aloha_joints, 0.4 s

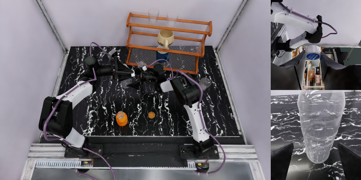R joints 27 137 75 60 -57 -1, 424 69 91, 10 99 0, 99 -10 0, 90. L joints -15 91 56 35 66 -91, 312 49 308, 16 -99 0, 2 0 100, 29. Camera -168 9 967, 50 2 -86, 1 -100 -2
[-0.262, 1.582, 0.973, 0.605, 1.154, -1.592, 0.31, 0.467, 2.393, 1.314, 1.050, -0.999, -0.015, 0.98]

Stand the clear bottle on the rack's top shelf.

[-0.262, 1.582, 0.973, 0.605, 1.154, -1.592, 0.16, 0.507, 2.447, 1.380, 1.024, -0.926, -0.008, 0.97]
